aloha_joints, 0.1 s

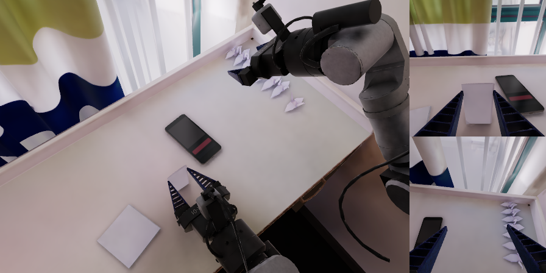R joints -27 -12 -9 -114 -14 80 -93, 534 -237 188, 80 10 -60, 13 -99 2, 103. L joints -47 20 -99 -85 -47 95 -29, 427 42 88, 100 -2 -5, -2 -100 -1, 51. Camera 197 157 713, 39 -31 -87, -62 -78 0
[-0.821, 0.352, -1.722, -1.481, -0.813, 1.654, -0.515, 0.49, -0.470, -0.201, -0.153, -1.987, -0.243, 1.393, -1.624, 1.00]

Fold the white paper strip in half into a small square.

[-0.740, 0.353, -1.680, -1.501, -0.894, 1.642, -0.473, 0.42, -0.470, -0.201, -0.153, -1.987, -0.243, 1.393, -1.624, 1.00]
